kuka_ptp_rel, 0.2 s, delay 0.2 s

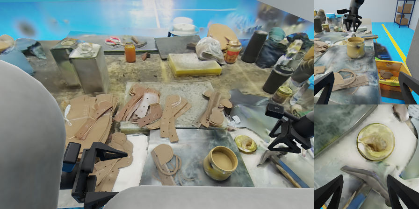R joints -75 85 -96 -104 39 17 -40, 354 -332 85, 12 34 -93, 85 -52 -8, 61. L joints -52 89 -109 -108 38 -66 -40, 210 143 166, 10 -99 -8, -100 -10 0, 89. Torso joints 548. Base. Camera 66 60 542, 71 0 -71, 1 -100 1

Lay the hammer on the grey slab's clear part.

R: PTP_REL {A1 2.52, A2 6.76, A3 -3.28, A4 -0.60, A5 9.18, A6 -7.75, A7 4.95}
R: GRIP(61.1)
L: GRIP(90.0)
